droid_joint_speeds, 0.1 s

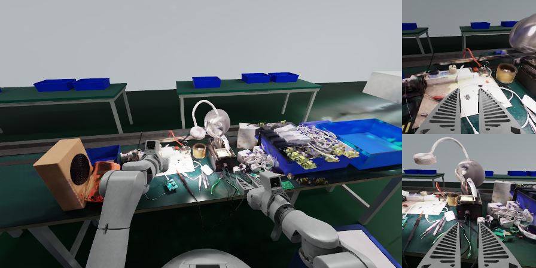R joints -104 -7 -2 -139 2 -34 9, 369 -150 115, 91 24 -34, 25 -97 0, 39. L joints 72 -2 3 -127 1 65 3, 498 206 120, 87 0 -50, 0 -100 0, 40. Base. Camera -120 24 614, 86 0 -50, 0 -100 0

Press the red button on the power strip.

[0.00, 0.00, 0.00, 0.00, 0.00, 0.00, 0.00, 0.67, 0.00, 0.00, 0.00, 0.00, 0.00, 0.00, 0.00, 0.67, 0.046, 0.022, -0.03]
